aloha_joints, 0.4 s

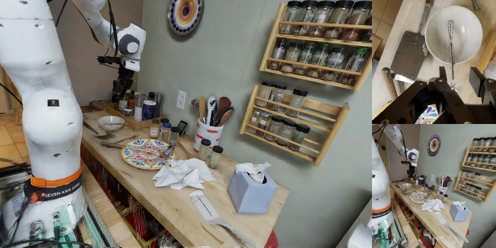R joints -9 -13 48 -132 27 124 85, 352 363 219, -11 20 -97, 88 47 0, 36. Camera -87 -508 507, 70 61 -38, 70 -69 18
[-0.161, -0.224, 0.840, -2.297, 0.467, 2.158, 1.477, 0.41]

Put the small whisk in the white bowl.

[-0.165, -0.245, 0.843, -2.308, 0.475, 2.150, 1.465, 0.41]
